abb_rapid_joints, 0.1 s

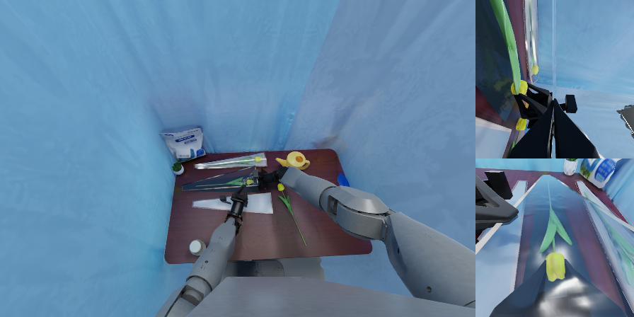R joints -41 -14 91 27 -36 29 42, 565 -12 25, 6 81 -59, 100 -3 6, 28. L joints -3 2 -23 -51 103 6 48, 512 31 86, 95 -30 9, -2 24 97, 1. Torso joints -76. Base. Head 0 60. Camera 161 59 965, 51 0 -86, 0 -100 -1
T_ROB_R: MoveAbsJ [-41.4,-14.1,90.7,26.8,-35.7,28.7,41.6], vmax, fine, tool0;
T_ROB_R: g_MoveTo 28.0;
T_ROB_L: MoveAbsJ [-2.7,2.5,-23.3,-51.1,103.1,6.1,47.7], vmax, fine, tool0;
T_ROB_L: g_MoveTo 0.6;
Set_torso [-76.3];
Set_base [0.0,0.0,0.0];
Set_head [0.0,59.7];

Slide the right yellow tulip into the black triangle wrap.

T_ROB_R: MoveAbsJ [-41.4,-13.6,90.8,26.6,-35.6,28.5,41.6], vmax, fine, tool0;
T_ROB_R: g_MoveTo 23.2;
T_ROB_L: MoveAbsJ [-2.3,2.4,-23.4,-50.5,103.0,6.4,48.1], vmax, fine, tool0;
T_ROB_L: g_MoveTo 0.0;
Set_base [-0.1,-0.1,0.0];
